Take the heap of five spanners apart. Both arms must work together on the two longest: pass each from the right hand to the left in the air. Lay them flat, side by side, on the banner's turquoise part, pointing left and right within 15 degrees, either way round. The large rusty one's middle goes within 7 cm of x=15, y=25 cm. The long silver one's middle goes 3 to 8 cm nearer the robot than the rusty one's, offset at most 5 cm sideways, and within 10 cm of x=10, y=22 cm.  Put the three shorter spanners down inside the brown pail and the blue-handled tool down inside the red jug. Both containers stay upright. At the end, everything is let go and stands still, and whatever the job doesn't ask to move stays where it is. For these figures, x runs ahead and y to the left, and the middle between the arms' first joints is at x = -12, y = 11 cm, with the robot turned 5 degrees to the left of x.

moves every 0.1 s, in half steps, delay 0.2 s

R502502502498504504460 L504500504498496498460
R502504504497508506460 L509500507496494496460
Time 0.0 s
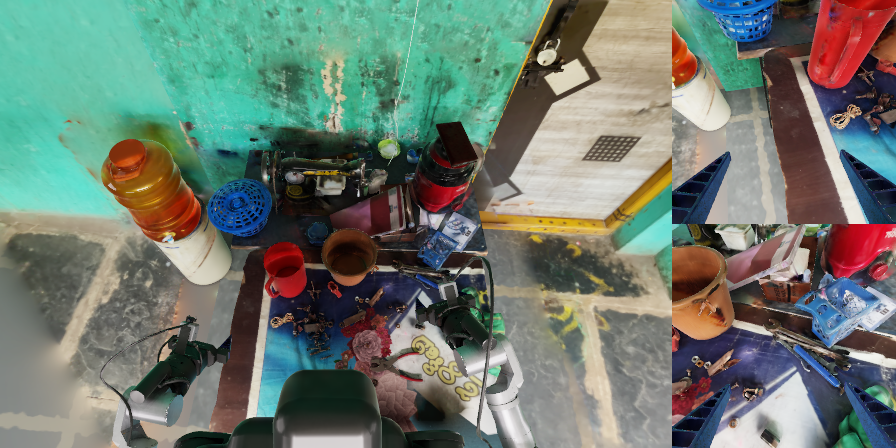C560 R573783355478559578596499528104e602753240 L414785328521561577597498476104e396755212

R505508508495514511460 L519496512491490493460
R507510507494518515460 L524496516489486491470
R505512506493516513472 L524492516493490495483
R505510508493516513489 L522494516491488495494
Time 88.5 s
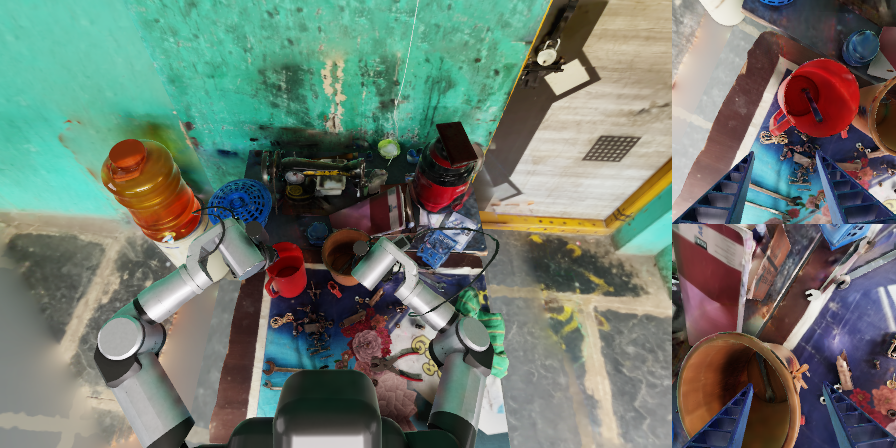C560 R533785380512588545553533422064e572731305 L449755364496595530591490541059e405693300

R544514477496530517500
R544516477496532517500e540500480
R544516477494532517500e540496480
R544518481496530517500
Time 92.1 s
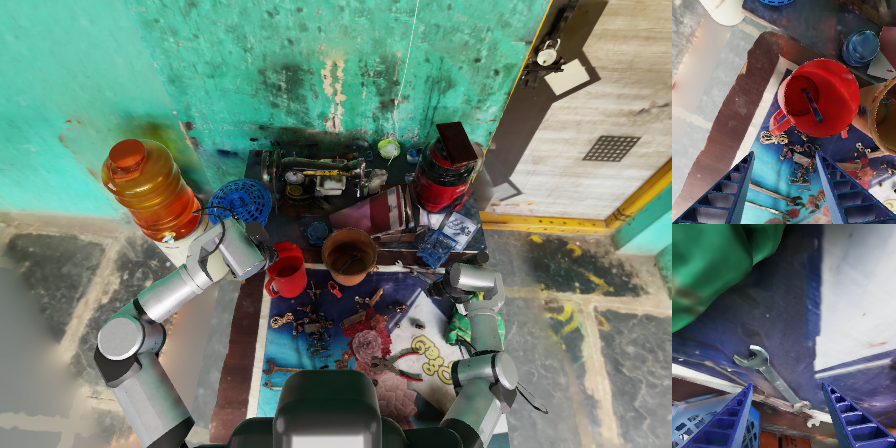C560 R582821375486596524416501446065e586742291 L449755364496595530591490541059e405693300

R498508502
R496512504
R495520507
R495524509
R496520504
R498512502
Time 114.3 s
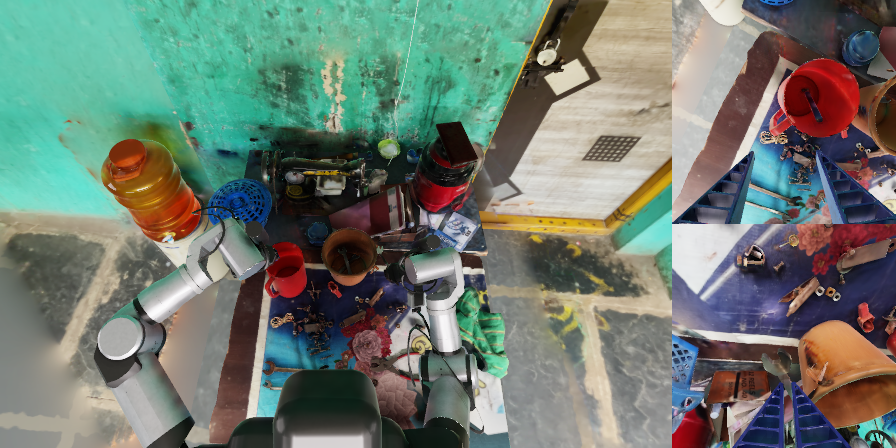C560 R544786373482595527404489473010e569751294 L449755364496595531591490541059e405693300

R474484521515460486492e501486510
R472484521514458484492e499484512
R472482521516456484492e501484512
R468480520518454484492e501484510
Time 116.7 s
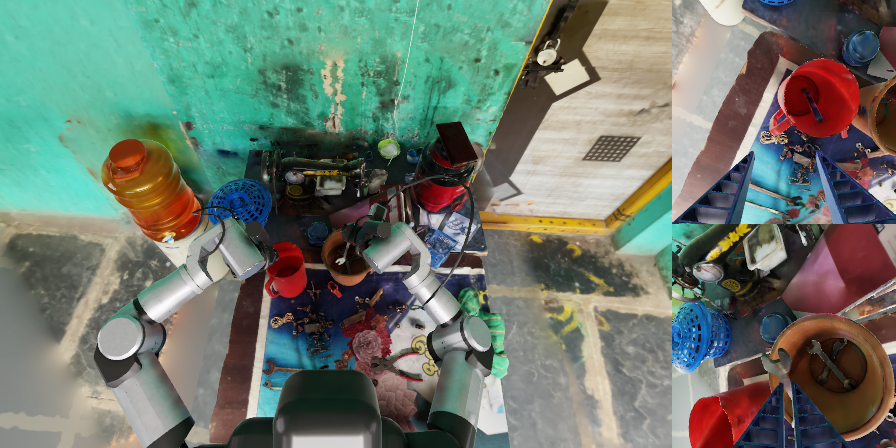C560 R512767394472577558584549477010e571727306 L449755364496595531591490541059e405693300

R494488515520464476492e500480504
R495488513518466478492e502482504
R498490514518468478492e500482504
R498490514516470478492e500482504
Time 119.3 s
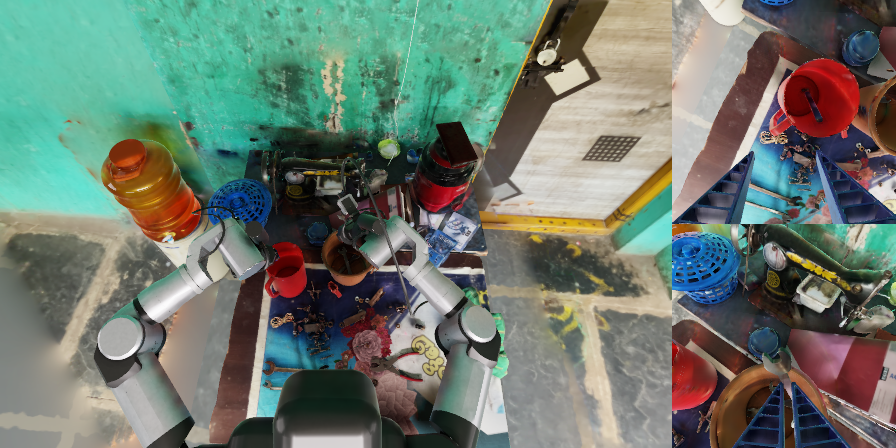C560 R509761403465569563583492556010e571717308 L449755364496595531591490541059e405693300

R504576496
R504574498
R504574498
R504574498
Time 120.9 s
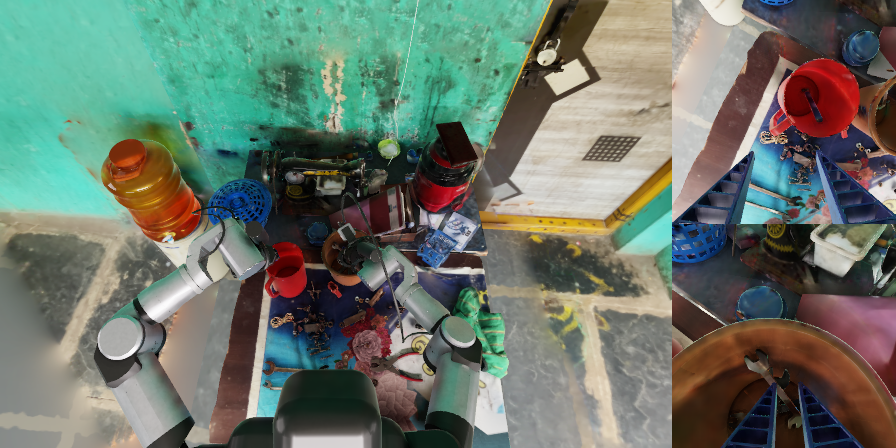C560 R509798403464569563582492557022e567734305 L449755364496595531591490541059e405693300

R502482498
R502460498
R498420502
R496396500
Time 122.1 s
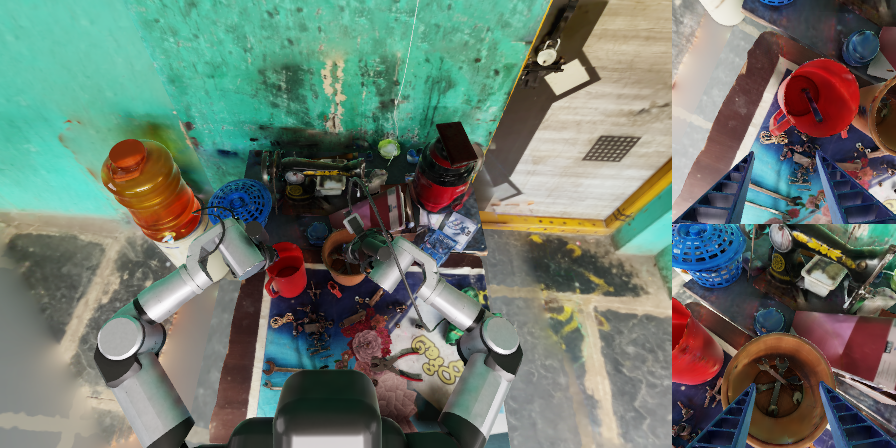C560 R513763389464569563582491556059e583718303 L449755364496595531591490541059e405693300

hold
hold
hold
hold
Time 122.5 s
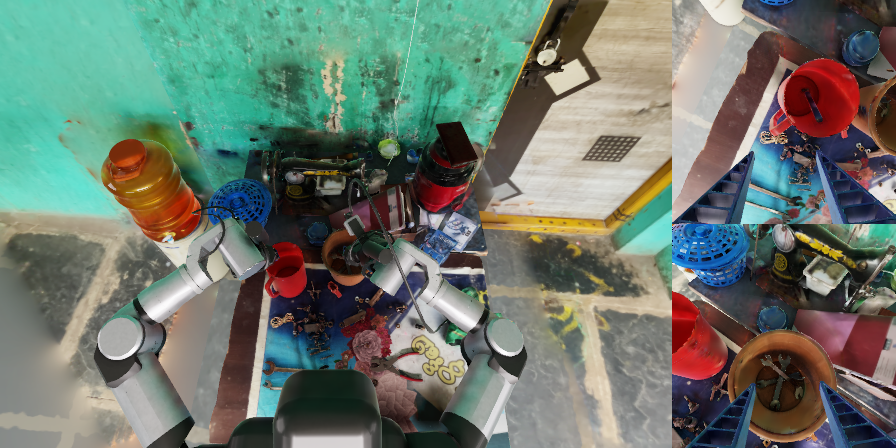C560 R513762388464569563582491556060e585717302 L449755364496595531591490541059e405693300

hold
hold
hold
hold
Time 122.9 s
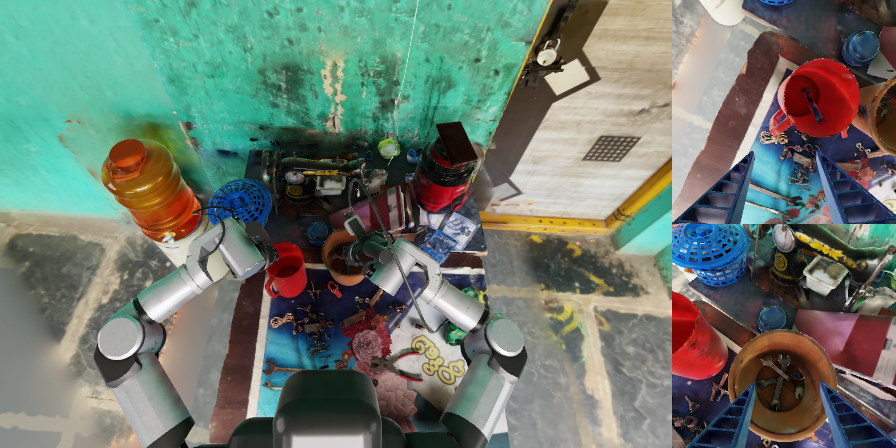C560 R513762388464569563582492556060e585717302 L449755364496595531591490541059e405693300

hold
hold
hold
hold
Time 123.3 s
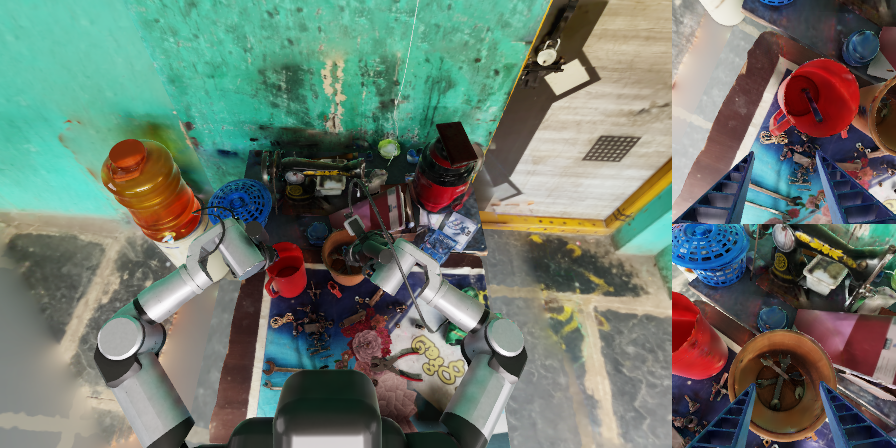C560 R513762387464569563582492556060e585717302 L449755364496595531591490541059e405693300

done
